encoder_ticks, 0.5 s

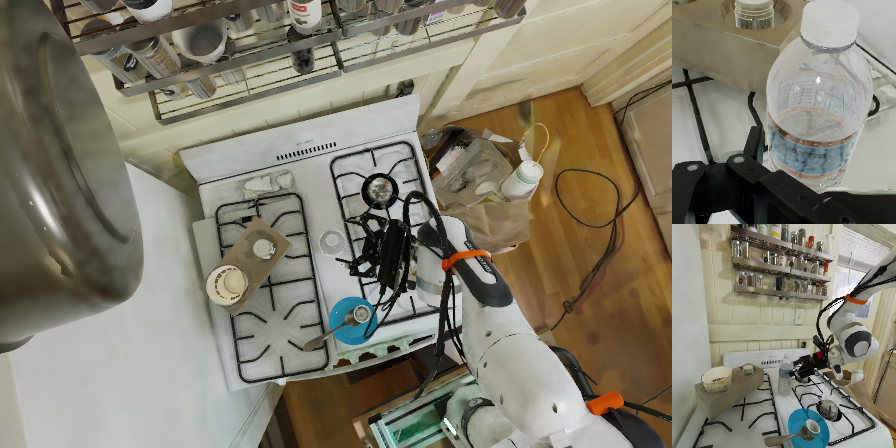R joints 5 7 -7 -144 110 129 29, 544 130 146, 56 71 -42, 79 -62 1, 87. Camera 474 177 1232, 10 -5 -99, -42 -91 0
2111,2127,1973,405,3304,3519,2383,87

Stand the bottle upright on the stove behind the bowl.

2073,1971,1938,315,3174,3512,2478,87
